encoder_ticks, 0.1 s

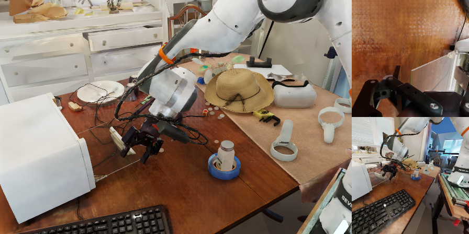R joints -8 41 19 -111 63 149 -40, 612 208 41, 14 65 -74, 15 73 67, 88. Camera 4 642 694, 57 -61 -55, -73 -68 0
1962,2514,2262,784,2768,3743,1598,88

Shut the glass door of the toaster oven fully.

1984,2528,2262,809,2769,3753,1624,88
